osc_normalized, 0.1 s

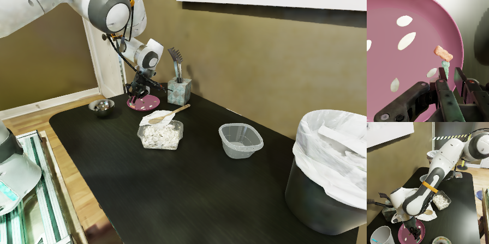R 526 369 34, -38 22 -90, -87 25 43, 18. Camera 137 -496 519, 56 61 -56, 76 -65 5

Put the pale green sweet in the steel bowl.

[0.002, 0.007, -0.007, 0.002, -0.005, 0.002, 0.59]
